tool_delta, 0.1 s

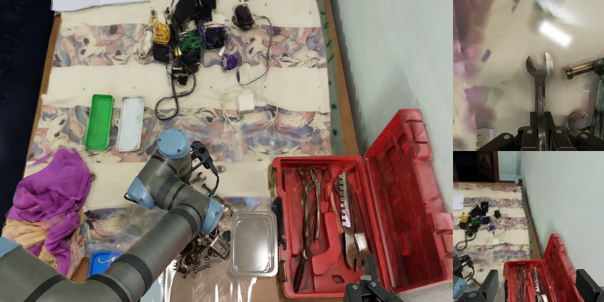R 200 427 63, 17 56 81, 98 -11 -13, 88. L -134 1136 404, -1 100 0, 54 1 -84, 11. Camera 1153, 0 91 42, 100 0 0

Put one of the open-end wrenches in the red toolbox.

L499501491500500500489
